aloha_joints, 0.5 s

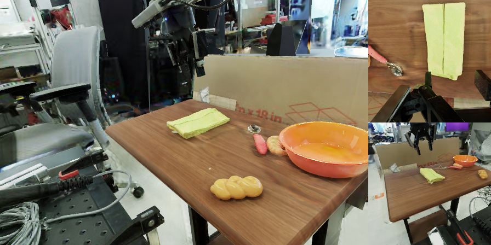R joints 2 26 13 -108 -25 132 29, 618 121 140, 5 -19 -98, -3 98 -19, 60. Camera 273 -385 258, 47 80 -38, 83 -54 -12
[0.039, 0.454, 0.229, -1.891, -0.433, 2.302, 0.512, 0.68]

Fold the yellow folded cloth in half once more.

[0.016, 0.455, 0.253, -1.882, -0.393, 2.264, 0.460, 0.68]
